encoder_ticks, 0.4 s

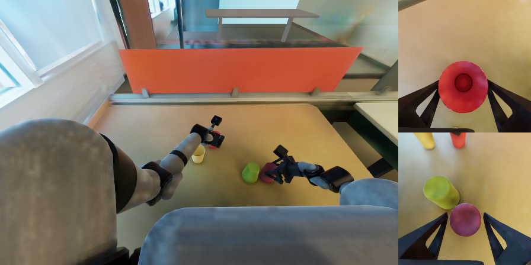R joints 31 60 14 -123 20 25 -39, 425 -275 70, 47 48 -74, 71 -70 0, 74. L joints -17 -2 -28 -67 3 39 -10, 620 -29 64, 53 -39 -75, -58 -81 1, 84. Torso joints 698. Base. Camera 64 61 683, 70 -1 -72, -1 -100 0
2401,2734,2203,645,2271,2335,1604,74,1855,2028,1732,1283,2087,2489,1931,84,698,0,0,2048

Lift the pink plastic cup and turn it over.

2401,2729,2203,645,2270,2336,1606,76,1855,2025,1734,1285,2085,2488,1933,67,698,0,0,2048
